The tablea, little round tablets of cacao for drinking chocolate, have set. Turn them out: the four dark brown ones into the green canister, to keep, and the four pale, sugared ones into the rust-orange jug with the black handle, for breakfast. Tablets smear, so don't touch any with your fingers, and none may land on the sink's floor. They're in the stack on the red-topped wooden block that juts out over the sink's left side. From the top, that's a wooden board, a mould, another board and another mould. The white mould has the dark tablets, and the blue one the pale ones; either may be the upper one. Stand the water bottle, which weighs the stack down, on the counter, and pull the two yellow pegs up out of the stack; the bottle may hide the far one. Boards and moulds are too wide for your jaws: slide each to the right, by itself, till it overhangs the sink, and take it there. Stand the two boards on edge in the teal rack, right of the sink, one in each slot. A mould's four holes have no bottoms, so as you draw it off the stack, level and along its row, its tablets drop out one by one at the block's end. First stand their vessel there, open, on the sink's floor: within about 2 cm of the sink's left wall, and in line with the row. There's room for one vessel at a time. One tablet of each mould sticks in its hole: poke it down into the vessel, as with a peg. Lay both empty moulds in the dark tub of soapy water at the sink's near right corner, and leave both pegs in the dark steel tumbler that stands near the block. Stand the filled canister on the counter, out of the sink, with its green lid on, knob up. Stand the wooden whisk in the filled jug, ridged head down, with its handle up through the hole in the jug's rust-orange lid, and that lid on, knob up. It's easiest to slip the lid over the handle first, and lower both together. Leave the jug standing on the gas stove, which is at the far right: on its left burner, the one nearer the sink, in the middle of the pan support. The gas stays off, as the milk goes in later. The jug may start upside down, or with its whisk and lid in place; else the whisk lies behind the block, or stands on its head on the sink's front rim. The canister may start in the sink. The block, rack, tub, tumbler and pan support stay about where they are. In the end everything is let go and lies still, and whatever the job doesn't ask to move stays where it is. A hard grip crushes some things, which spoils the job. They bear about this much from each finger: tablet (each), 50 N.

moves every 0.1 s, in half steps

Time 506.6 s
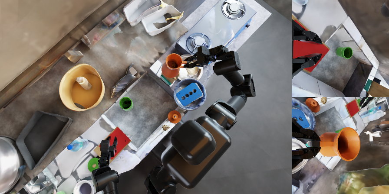C580 R564758353431572498497499600016e649756305 L441801236505579561600500492029e472733126

R621494587501550502490 L550532625496494500500
R617510589499554503490 L552538620494494501500
R611522590499554503490 L547542611492492502500
R597552586499556503490 L554552607491492500500
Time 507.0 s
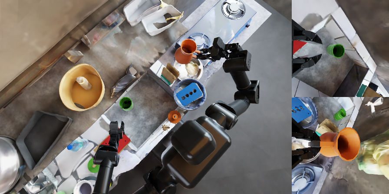C580 R587761372435571525535499594016e653758297 L451807262501580560600500498029e450710155

R585574584499560503490e491538466 L560552613493492499500
R563590568497556504490e476550472 L559550620496492500500
R549590560499550503490 L556554620498492501500
R528570542499534503490 L547578607498492501500
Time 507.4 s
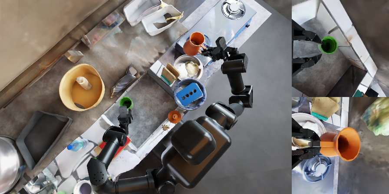C580 R600779386449571548568499574016e649767291 L462817286497581558600500505029e444712187

R515546528499522503490 L539600592497492499500
R506516515501510502490 L527614570497494499506
R500504504 L519616556500494500506
R496496502 L509590536500494500505
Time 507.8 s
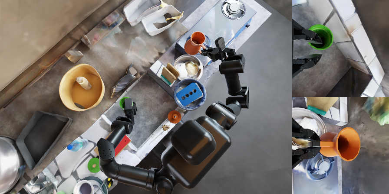C580 R602783389452571551573500568016e646771290 L467838299495582557600500510034e448726207

R496496502 L508562523
R498496501 L500526516
R498496501 L501508506
R498496501 L500498504
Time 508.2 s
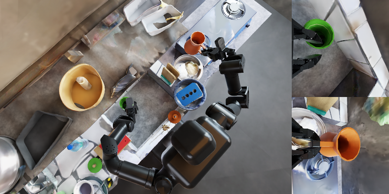C580 R602783389452571551573500569016e646771291 L468844301494582557599499511035e450732210

L500498504
hold
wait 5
R510508510
R520514523499502498490
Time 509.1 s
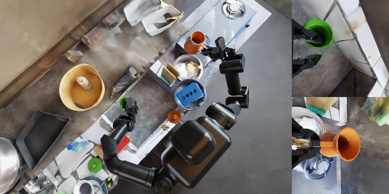C580 R603783390451571551572500569016e646770291 L468844302494582557599500511035e450732211

R541532546
R553540564500504496490
R569554576498504496490
R574556585498504496490
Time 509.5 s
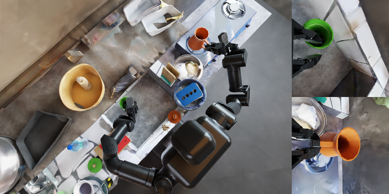C580 R614791404454571553574498568016e646768295 L468844302494582557599500511035e450732211

R578560585498506496490
R576562584498504496490
R551572556
R530580529
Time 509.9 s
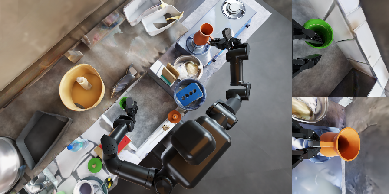C580 R626803418456572554575496566016e644765302 L468844302494582557599500511035e450732211

R509568509
R504548500
R499522498499502498525
R499508498499502498525
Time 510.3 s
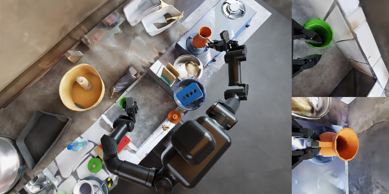C580 R627811419456572553575497566024e642766302 L468844302494582557599500511035e450732211

R500502500500500500522
R504506498499500498509
R503508496
R503508496
